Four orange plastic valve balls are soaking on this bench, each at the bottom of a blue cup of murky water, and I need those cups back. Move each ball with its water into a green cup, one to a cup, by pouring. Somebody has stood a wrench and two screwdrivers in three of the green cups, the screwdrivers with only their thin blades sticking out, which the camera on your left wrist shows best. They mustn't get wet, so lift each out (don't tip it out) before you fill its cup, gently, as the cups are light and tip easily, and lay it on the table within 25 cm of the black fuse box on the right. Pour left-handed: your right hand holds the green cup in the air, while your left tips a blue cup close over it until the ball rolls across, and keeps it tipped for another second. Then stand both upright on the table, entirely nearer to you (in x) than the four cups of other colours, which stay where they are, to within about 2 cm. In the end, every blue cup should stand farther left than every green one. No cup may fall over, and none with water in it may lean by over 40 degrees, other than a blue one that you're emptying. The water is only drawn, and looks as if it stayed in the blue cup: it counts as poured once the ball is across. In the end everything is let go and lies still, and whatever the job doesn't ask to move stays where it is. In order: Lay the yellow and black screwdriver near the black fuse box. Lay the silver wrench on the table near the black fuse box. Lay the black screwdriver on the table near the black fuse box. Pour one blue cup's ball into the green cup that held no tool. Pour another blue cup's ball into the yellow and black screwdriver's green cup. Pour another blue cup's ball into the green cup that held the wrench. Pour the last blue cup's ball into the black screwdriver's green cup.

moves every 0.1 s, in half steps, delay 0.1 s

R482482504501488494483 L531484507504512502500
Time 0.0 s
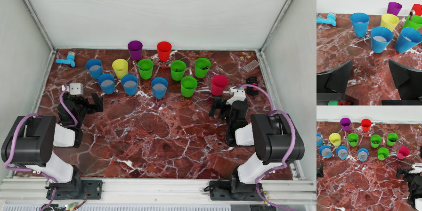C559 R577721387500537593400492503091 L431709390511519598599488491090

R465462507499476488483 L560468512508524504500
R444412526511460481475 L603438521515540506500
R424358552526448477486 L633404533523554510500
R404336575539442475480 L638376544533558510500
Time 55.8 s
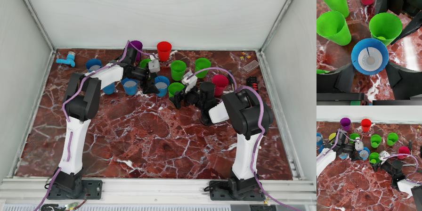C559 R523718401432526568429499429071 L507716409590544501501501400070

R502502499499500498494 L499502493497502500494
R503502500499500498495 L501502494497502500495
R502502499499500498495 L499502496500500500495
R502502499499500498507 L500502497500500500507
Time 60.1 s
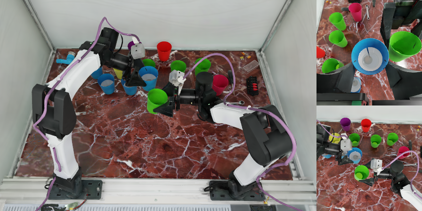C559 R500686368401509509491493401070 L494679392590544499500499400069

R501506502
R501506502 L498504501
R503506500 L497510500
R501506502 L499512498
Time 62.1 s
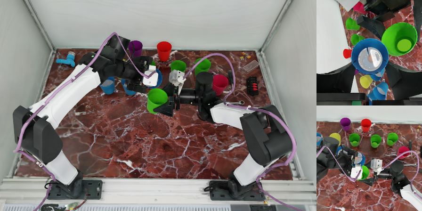C559 R500686368401509509490493401070 L497670384574563525477558422069

R502504499 L497454512594498536500
L495450514587498531500
L497448515582496524500
L495450516574494521500
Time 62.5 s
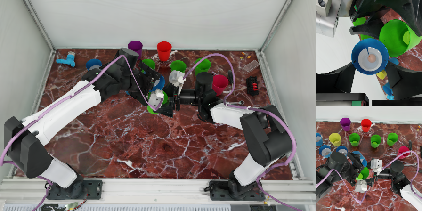C559 R500687368401510509490492401070 L499669380566563541460575448069

L495454516569494517500
L497450515567494514500
L495448514567494514500
L495448509565492512500
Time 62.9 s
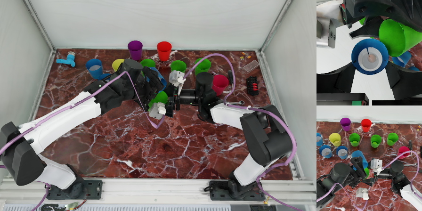C559 R500687368401510509490492401070 L501668378562559552450581469069

L497446505564492511500
L495452504557492508500
L494456505553492507500
L489458509542490502500
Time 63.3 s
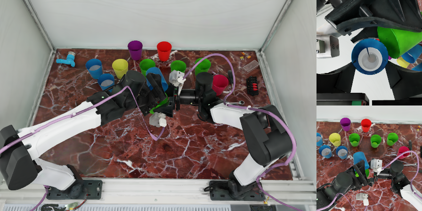C559 R500687368401510509490492401070 L503668376560553560441580488069

L487460510536488500500
L485456514529488495500
L487456513525486493500
L486460511521486491500
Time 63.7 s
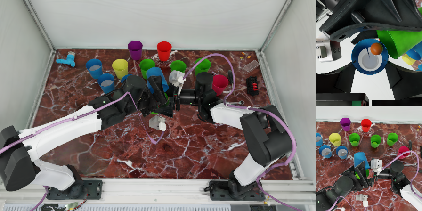C559 R500687368401510509490492401070 L503668375559550563438578496069

L486462511518486491500
L485464510517488492500
L487468510515488493500
L490472510512490493500
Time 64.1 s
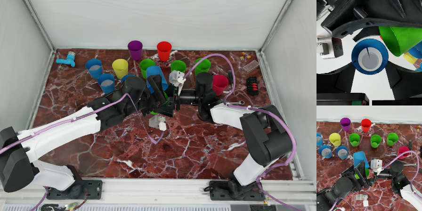C559 R500687368401510509490492401070 L502666376559548566439579497069

L495484509509492495500
L497494505504496499500
hold
hold
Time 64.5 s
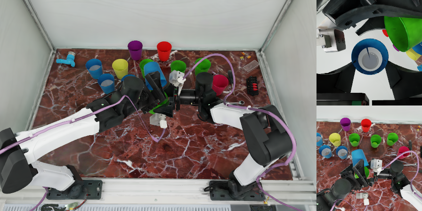C559 R500687368401510509490492401070 L501663377557542571441581499069

hold
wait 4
L499522496467500490500
L494542492434498480500
L492544499402494465500
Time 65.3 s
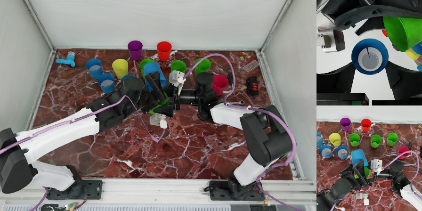C559 R500687368401510509490492401070 L501663377557542571441581499069

L489536509383488454500
L491540512374486449500
L494548502367490447500
L496554495364492446500
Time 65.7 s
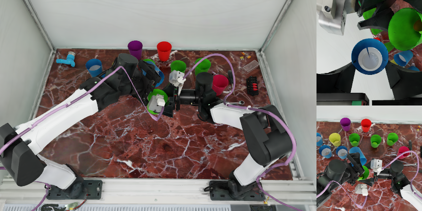C559 R500687368401510509490492401070 L498663382563555554459583463069

L498550491364494443500
L490548497366494442500
L483546501368494441500
L470544511380490444500
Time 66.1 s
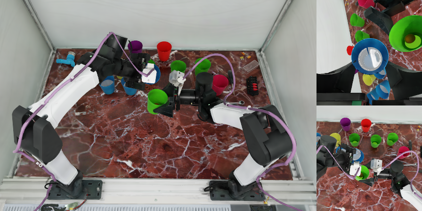C559 R500687368401510509490492401070 L495669389575560528483559421069

R500500503 L461542515393488447500
R507512515502514496500 L471540492423484453500
R515522526502526493500 L485532474448482459500
R530542542503546490500 L502536435471476467500
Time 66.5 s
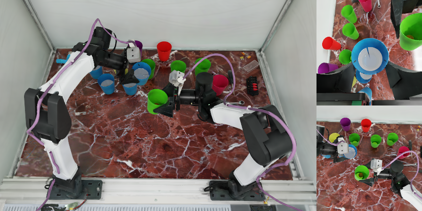C559 R500687368401510509490492401070 L487679397585552513503520402069

R544552557505562486500 L514530408486472473500
R553554565509572485500 L516524391496466475500
R558550574512578486500 L517524395502462480500
R555546571515576486500 L514544401502460483500
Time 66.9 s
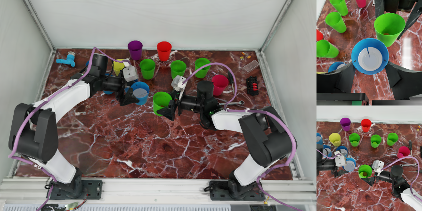C559 R507699374408519535463490408070 L486692379587546520519506402069

R550546565515574486500 L508564403496458485500
R536548553513560490500 L507574418494466489500
R528558542508548494500 L507572434493472491500
R518564529503532498500 L504558469495480494500
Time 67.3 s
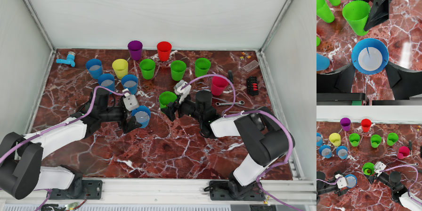C559 R513707380424524560437498422070 L487705359584544531532505405069

R511558517502520499500 L500556487494486495500
R504538512504510502500 L498540501492490496500
R499524506504506502500 L498540501490494497500
R497508505505504503500 L500530497489496499500
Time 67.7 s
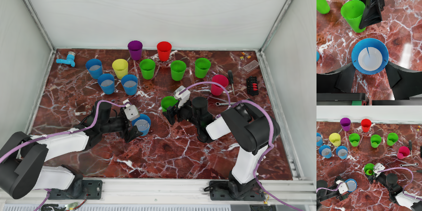C559 R515718381431529566431499428070 L487712356583543535537504407069

R497502505505504503500 L499520496492498499500
R497502502 L499514496492498499500
R498504501 L498514494492498499500
R498504501 L499516493490498500500
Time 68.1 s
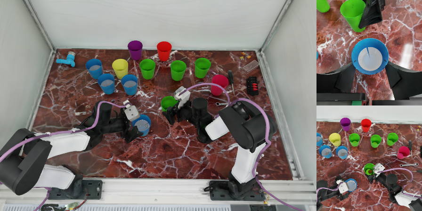C559 R515718382431527567431499428070 L487714356583543536538504408069

R497504500 L498516491490498500500
R497504500 L498516491490498500500
L498514494493500501500
R500502500500502500521 L499508496496500501522
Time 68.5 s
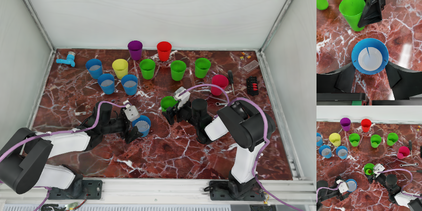C559 R515718382431526568430500429070 L486715355582544536539501408069

R502502499499502498521 L502502499497500500522
R502502499499500498517 L500498500500500500517
R502506499
R502504499
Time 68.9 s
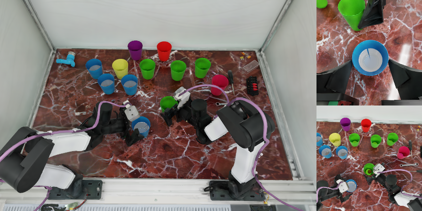C559 R514718382432525569429500429090 L486716356582544536539500408090

R502504499
R502504499
R502504499
R502504499
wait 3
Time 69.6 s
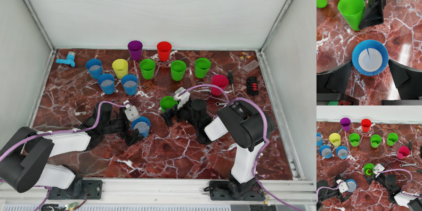C559 R515719382432527568429499429090 L486716355582544535539500408090

hold
hold
R500496503
L501496502
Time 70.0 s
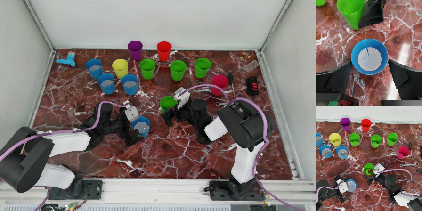C559 R515719382432527568429499429090 L486716355582545535539499408090

L501496502
R510492487 L486492495505496496500
R522486476501502502500 L469488489509492495500
R539478459501504502500 L446480479515486493500
R549464452504506502500 L432478475518480491500
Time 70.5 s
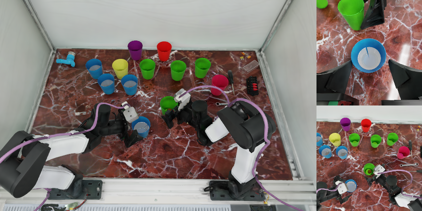C559 R516720379432528568429499429090 L485714354583543537540502408090

R552450457501510502500 L428464483517468492500
R549448459496514498500 L432458487513460495500
R537422479495518497500 L450430511508448491500
R529406495494520495500 L462414532501440489500
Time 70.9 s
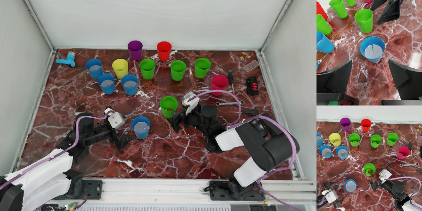C559 R522710372433525570428500431090 L476703351580528553552513416090

R524408540496524498500 L476432570493436488500
R517408583500526503500 L482436608493434485500
R522448625496528501500 L478458644493430485500
R533482649492530499500 L477472660496428482500
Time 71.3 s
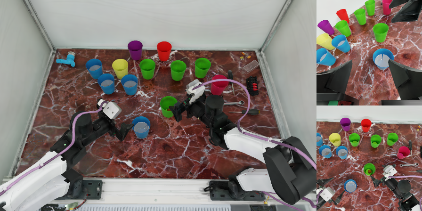C559 R524692378439520576422502437090 L474692359566524571571511431090

R539506660492530499500 L478470667504428479500
R536510660493528501500 L476466668510426477500
R530524649500526503500 L476480658516428475500
R528534643502526503500 L479506646516428475500
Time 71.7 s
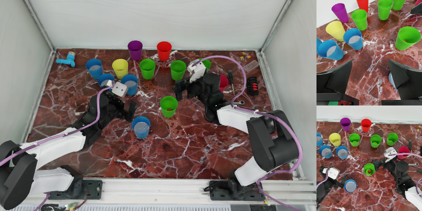C559 R529695401450526583415500448090 L473697380542532585589506454090

R524556616502526503500 L483540615508440481500
R521562598502524503500 L487554591505450486500
R515526567506518505500 L491518563509464485500
R511490550512512506500 L494486545513476485500
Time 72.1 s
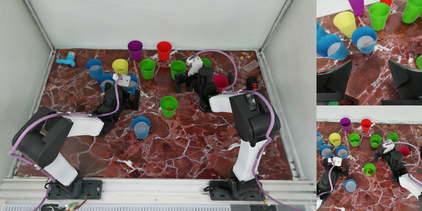C559 R532709416458532585410499456090 L471710394520535592597504477090

R510462535515510506500 L498466530515484486500
R506454533515508506500 L501462524516488488500
R505460529512508506500 L502468522513490490500
R505464526512508506500 L502472519511492491500
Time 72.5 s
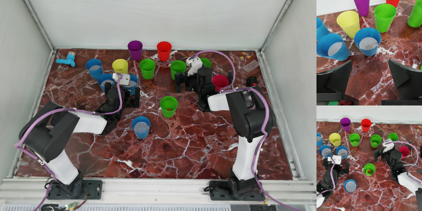C559 R532710418460531586409499458090 L470710396515532593599503483090

R506470521509506505500 L502478516509494493500
R505484513507504502500 L503488510506496495500
R503494508
L500508500
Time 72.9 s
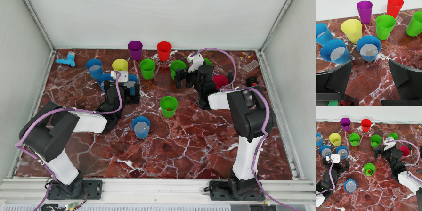C559 R533706421462527588408499460090 L470706399513527595599499486090

L499508498
R499506498 L499504498
R499506498 L499504498
R499506498 L499504498
R499506498
R499506498 L499504498
R499506498 L499504498
R499504498
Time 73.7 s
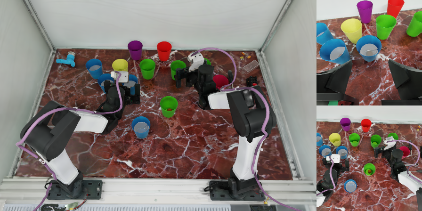C559 R533706421462526589408500461090 L470706399513527596599499487090

hold
L499504498
L499504498
hold
R495514509 L500512510
R489528519 L503522523502500499500
R485548532 L505542539
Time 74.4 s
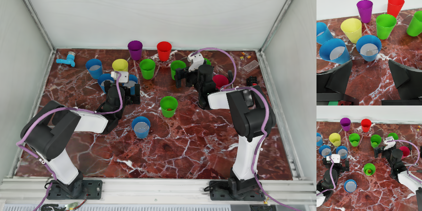C559 R533707422462526589408499461090 L470708399513527595599500487090

R480560539 L508548552
R479550544 L508538559505502496500
R477536548 L510524561506502498500
R479512547507500502500 L513502559508504497500
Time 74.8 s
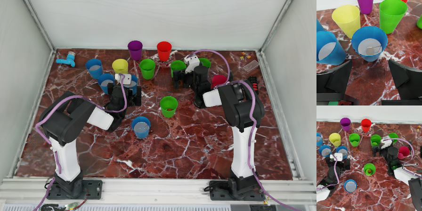C559 R532717427462530588408499461090 L470719403511531594599501488090

R477498546507500502500 L515492555510504497500
R480492533507500502500 L510490543508504497500
R483494524 L509490534506504498500
R489504509500500500495 L506490521504504499495
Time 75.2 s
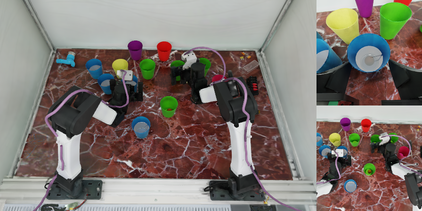C559 R529719435462527589408499461090 L472721411512530595599500488090

R490506500498500501495 L504488515506504501495
R492506496497500500494 L505490509504504502494
R494506495497500500494 L502492509503504500494
R494506495497500500495 L503490508503504500494
